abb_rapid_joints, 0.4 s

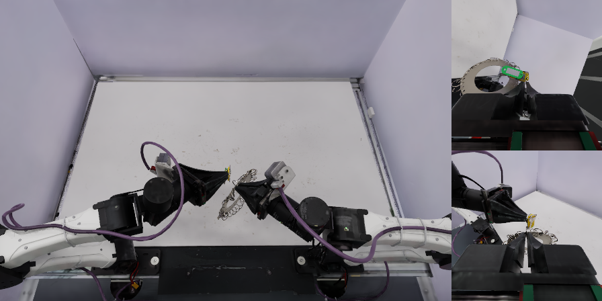R joints 84 42 38 0 33 6, 119 -32 293, 64 77 -5, 76 -64 -7, 2. L joints -71 46 41 -10 -26 -110, 147 17 304, 70 -67 -23, 32 1 95, 3. Camera -172 9 946, 52 0 -86, -1 -100 0
T_ROB_R: MoveAbsJ [83.6,41.7,37.8,0.2,33.5,6.2], vmax, fine, tool0;
T_ROB_R: g_MoveTo 2.0;
T_ROB_L: MoveAbsJ [-71.4,45.8,41.1,-10.0,-26.4,-110.4], vmax, fine, tool0;
T_ROB_L: g_MoveTo 3.2;

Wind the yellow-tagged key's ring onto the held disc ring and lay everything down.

T_ROB_R: MoveAbsJ [83.6,41.6,37.8,0.2,33.5,6.2], vmax, fine, tool0;
T_ROB_R: g_MoveTo 0.0;
T_ROB_L: g_MoveTo 0.0;
